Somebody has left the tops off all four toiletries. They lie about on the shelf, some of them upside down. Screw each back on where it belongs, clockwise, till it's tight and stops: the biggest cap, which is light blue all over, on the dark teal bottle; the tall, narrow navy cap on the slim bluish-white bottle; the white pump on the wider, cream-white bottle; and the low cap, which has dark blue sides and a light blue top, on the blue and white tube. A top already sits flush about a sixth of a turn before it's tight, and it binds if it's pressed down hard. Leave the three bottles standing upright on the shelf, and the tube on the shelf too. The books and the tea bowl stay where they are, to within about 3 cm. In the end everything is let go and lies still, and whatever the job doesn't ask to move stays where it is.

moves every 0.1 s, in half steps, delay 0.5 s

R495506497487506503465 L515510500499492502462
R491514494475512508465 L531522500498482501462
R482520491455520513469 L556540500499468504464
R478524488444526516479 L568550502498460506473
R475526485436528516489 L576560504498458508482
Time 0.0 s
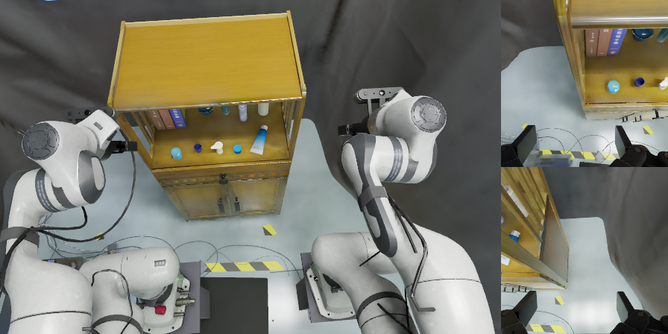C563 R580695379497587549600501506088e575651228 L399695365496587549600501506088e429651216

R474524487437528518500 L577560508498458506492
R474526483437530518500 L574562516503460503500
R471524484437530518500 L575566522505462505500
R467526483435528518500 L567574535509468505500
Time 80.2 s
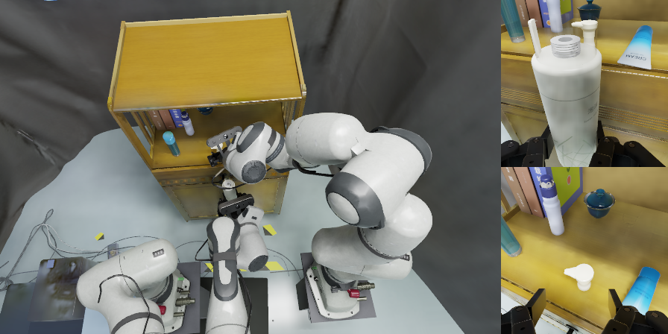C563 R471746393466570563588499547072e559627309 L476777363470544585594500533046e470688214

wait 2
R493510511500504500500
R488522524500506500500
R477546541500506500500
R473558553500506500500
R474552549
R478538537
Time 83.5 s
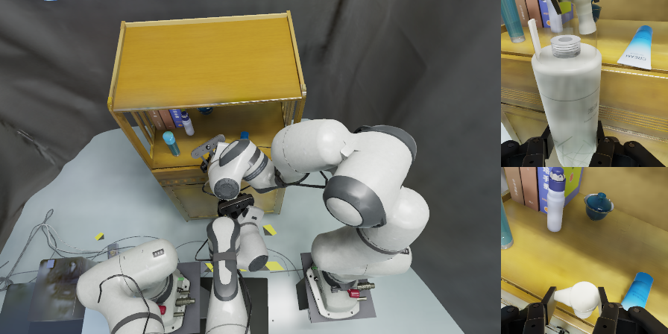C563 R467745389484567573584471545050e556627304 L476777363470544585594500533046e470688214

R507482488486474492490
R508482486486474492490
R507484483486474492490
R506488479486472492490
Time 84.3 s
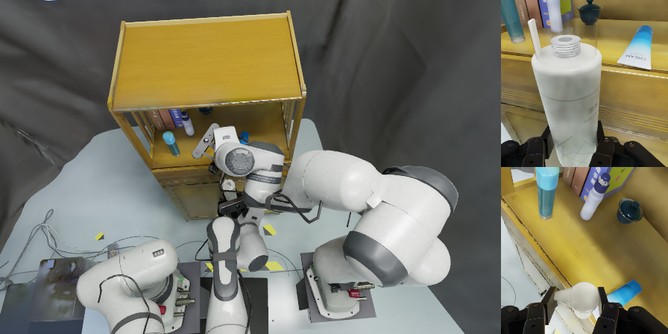C563 R470733382474581553556468576050e563624285 L476777363470544585594500533046e470688214

R500508444480450499490
R505514443479450509490
R506514448479454517490
R513516458482462528490
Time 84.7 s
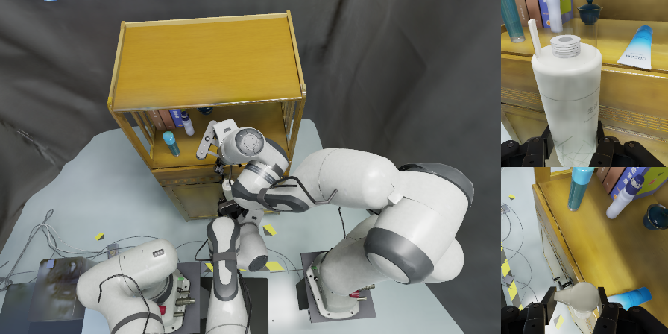C563 R471731377468587537534474590050e571624286 L476777363470544585594500533046e470688214

R516516465483468533490
R515514473484478535490
R516512479484482535490
R511508489490488528490
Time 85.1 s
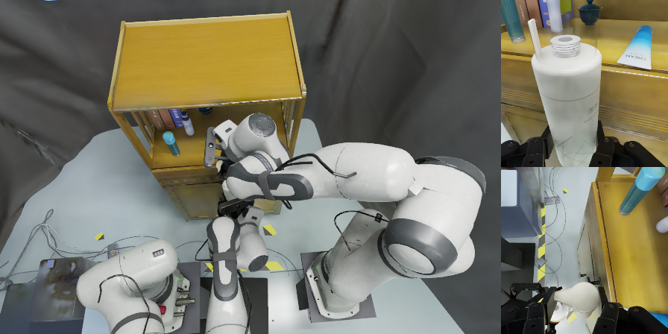C563 R472733366458590512501487599050e579624290 L476777363470544585594500533046e470688214

R508506492492492523490
R501502496497496510490
hold
hold
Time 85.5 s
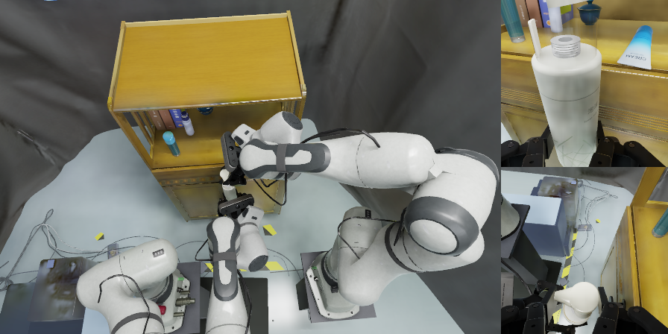C563 R475736359439578491483497598050e589626297 L476777363470544585594500533046e470688214

hold
hold
hold
R501504498
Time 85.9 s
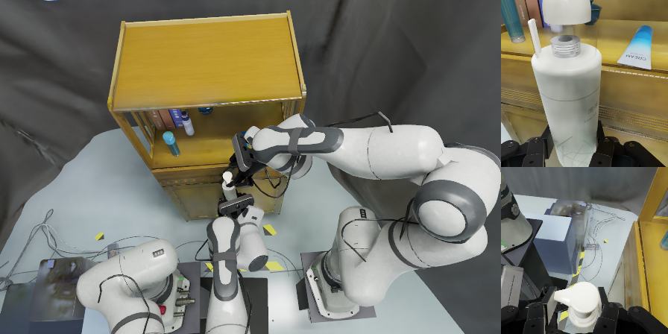C563 R477737358430569485478499598050e595628302 L476777363470544585594500533046e470688214

R501504498502500501490
R501510498
R498512499
R498514499
R499514502
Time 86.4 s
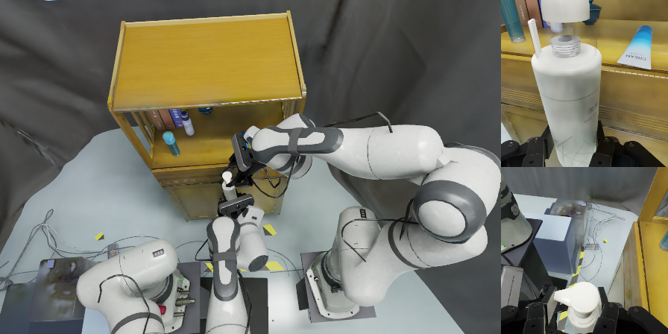C563 R477737358430570485478499598050e594628302 L476777363470544585594500533046e470688214

R500514500
R499510502
R499506502
R500504500
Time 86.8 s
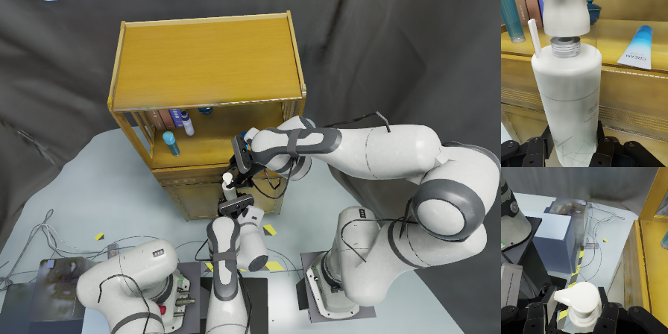C563 R477739358430570485478498598050e594628303 L476777363470544585594500533046e470688214

hold
hold
hold
hold
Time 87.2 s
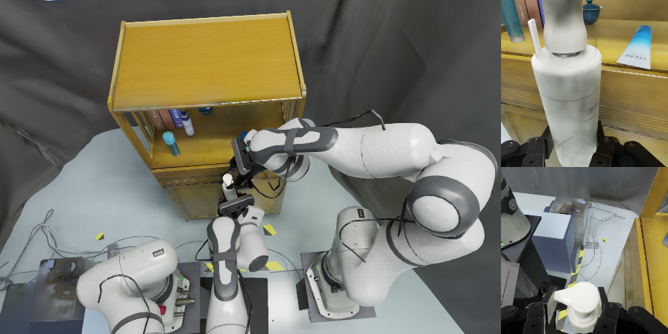C563 R477741358430570485478498598050e592628304 L476777363470544585594500533046e470688214

hold
hold
hold
R502502501500500500531
R502502501500500500531
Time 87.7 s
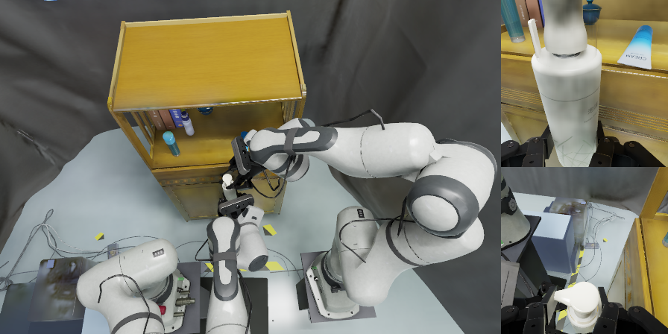C563 R477741358430570485478498598050e592628304 L476777363470544585594500533046e470688214

R501502502501500496531
R498496501504498493522
R497494503507492483513 L502504499
R501498502509486473500
